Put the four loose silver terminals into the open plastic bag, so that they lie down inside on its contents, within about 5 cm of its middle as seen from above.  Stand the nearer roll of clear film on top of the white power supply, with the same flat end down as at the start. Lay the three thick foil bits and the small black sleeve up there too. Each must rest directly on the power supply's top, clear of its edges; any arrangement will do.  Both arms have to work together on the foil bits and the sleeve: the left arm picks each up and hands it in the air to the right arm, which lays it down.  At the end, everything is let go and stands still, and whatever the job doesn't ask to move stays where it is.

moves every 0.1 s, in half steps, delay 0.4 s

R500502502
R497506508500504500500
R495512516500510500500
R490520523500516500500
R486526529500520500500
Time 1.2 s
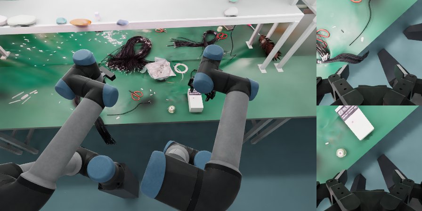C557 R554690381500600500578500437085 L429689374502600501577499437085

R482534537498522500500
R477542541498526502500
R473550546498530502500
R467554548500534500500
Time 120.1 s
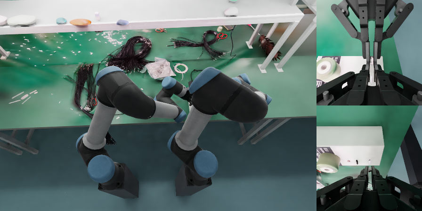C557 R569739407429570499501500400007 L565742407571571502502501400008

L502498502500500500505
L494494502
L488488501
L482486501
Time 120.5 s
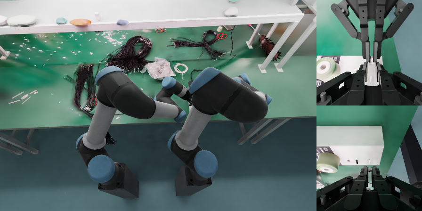C557 R569739407429570499501500400007 L565742407571571501502500400022

L484486501
L486490501
R502506500 L490490499
R502510500 L492492499
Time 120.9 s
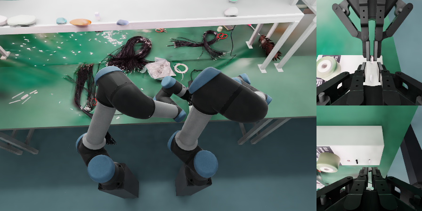C557 R569739407429570499501500400007 L563741407571571501502500400022

R500514500 L494492500
R498514500 L494494502
R498516498 L496492502
R498514498 L496492502
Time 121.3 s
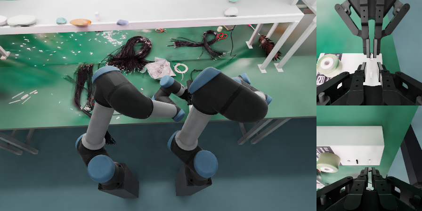C557 R569739407429570499501500400007 L562740407571571501502500400022

R498514496 L496492500
R498514498 L496494502
R498514496 L496494502
R498512498 L496494502
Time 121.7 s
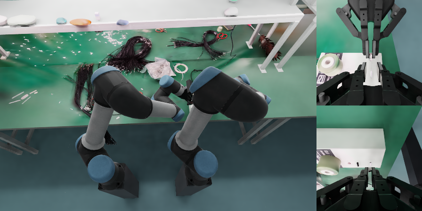C557 R570741408429571500501500400007 L561740407571571501502500400022

R498510496 L496494500
R498510496 L496496500
R498512496 L498496500
R498512498 L498496502
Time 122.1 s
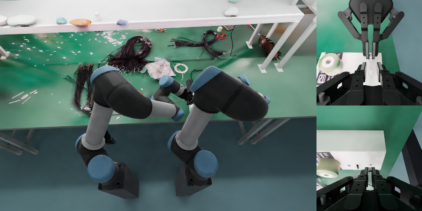C557 R570742408429571500501501400007 L561740407571571501502500400022

R498512498 L498496500
R498510496 L498498500
R498510496 L498498500
R498512496 L498498500
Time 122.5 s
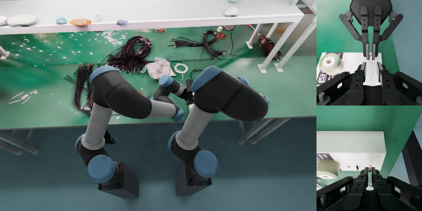C557 R570743408429571500501501400007 L560739407571571501502500400022

R498512498
R498510496 L498498500
R498508496
R498506496
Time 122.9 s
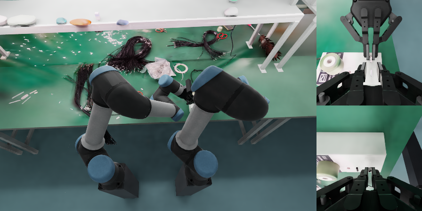C557 R570744408429571500501501400007 L560739407571571501502500400022

R498506498
R498504498
R498504498
hold
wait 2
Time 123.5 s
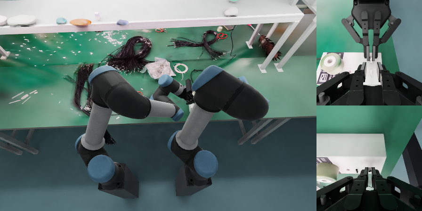C557 R570745408429570499501500400007 L560738407571571501502500400022

hold
R500500500500500500515
R500500500500500500515
R500500500500500500515
hold
R500490500
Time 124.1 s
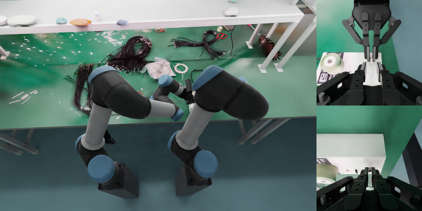C557 R569746407429570499501500400007 L560738407571571501502500400022

R500480500
R503474508
R509474519
R510474527
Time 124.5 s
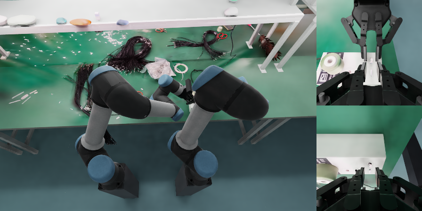C557 R569745407429570499501500400022 L560738407571571501502500400022

R510476527
R508476527
R508476527
R508476527
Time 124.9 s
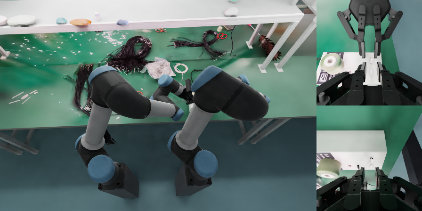C557 R570741409429570499501500400022 L560738407571571501502500400022

R507480522
R505488512
R502494506
hold
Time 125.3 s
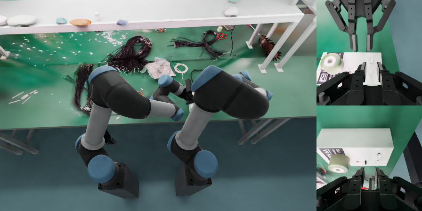C557 R572737414429570499501500400022 L560738407571571501502500400022

hold
L498502502
L493504508496494502500
L487508515490486505500
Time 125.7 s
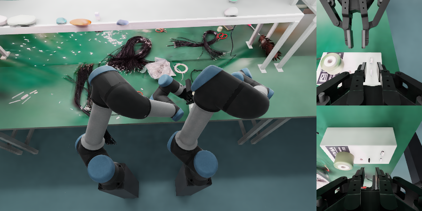C557 R572736415429570499501500400022 L559738407571571501502500400022

L478514525483478509500
L472516534479470511500
L465516542475462512500
L459518547471456514500
L450520553469450514500
L442522554467444516500
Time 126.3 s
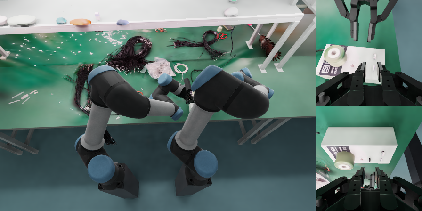C557 R572736415429570499501500400022 L557740410568573502511493401022

L436522556465438518500
L430522556465436518500
L424522557465432518500
L418522555467430518500
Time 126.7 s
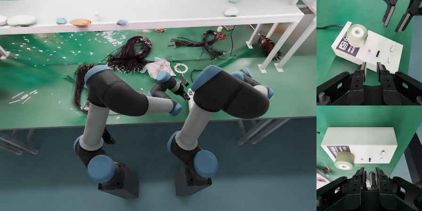C557 R572736415429570499501500400022 L548744418560580506540477411022

L414518553467426520500
L411516546469426520500
L409514544471424520500
L407512540475426518500
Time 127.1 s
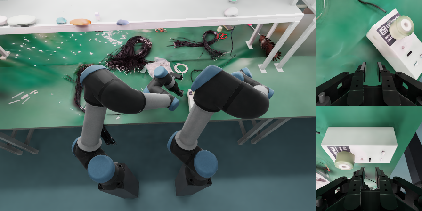C557 R572736415429570499501500400022 L533749428545589509578466447022

L407508536477426519500
L408506530479430519500
L412504526483432519500
L416502525485436519500
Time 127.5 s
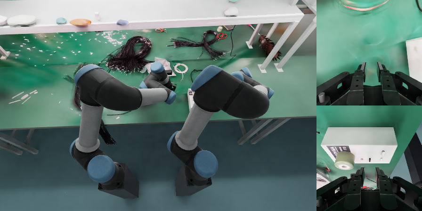C557 R572736415429570499501500400022 L517753436528596508596472495022

L422500521489440517500
L429498517489446515500
L437498512493454514500
L445496510493460512500
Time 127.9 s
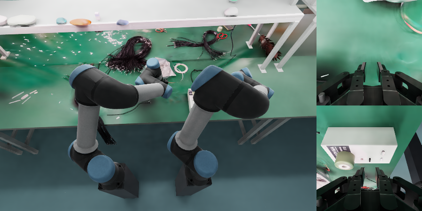C557 R572736415429570499501500400022 L500754440514599505591486539022

L457496509495468510500
L469496508497476508500
L482496507500486506500
L492498503500494502500
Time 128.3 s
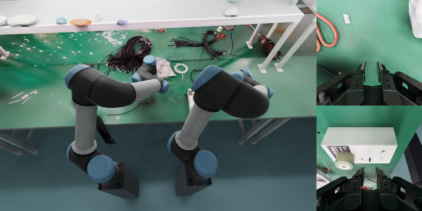C557 R572736415429570499501500400022 L488754442503600501575497566022

L498498504
hold
L502498504
hold
